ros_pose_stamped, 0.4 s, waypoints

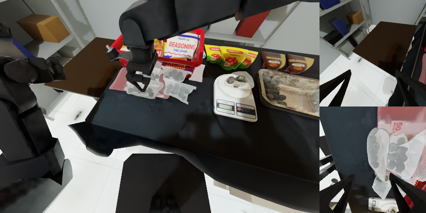R 483 78 109, -2 1 -100, 98 -18 -2, 80. L 497 421 147, 75 38 -54, 34 -92 -18, 99. Base. Camera 217 25 380, 51 0 -86, 1 -100 0
right_pose: {position: {x: 0.4832, y: 0.0776, z: 0.1095}, orientation: {x: -0.769, y: -0.639, z: 0.003, w: 0.009}}
right_gripper: {position: 0.0805}
left_pose: {position: {x: 0.4968, y: 0.4214, z: 0.1466}, orientation: {x: -0.871, y: -0.111, z: -0.451, w: 0.162}}
left_gripper: {position: 0.0990}
base: {forward: 0.0000, left: 0.0000, turn_left: 0.000}

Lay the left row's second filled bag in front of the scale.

right_pose: {position: {x: 0.4872, y: 0.0916, z: 0.1095}, orientation: {x: -0.760, y: -0.650, z: 0.002, w: 0.008}}
right_gripper: {position: 0.0819}
left_pose: {position: {x: 0.4979, y: 0.4223, z: 0.1461}, orientation: {x: -0.870, y: -0.118, z: -0.451, w: 0.162}}
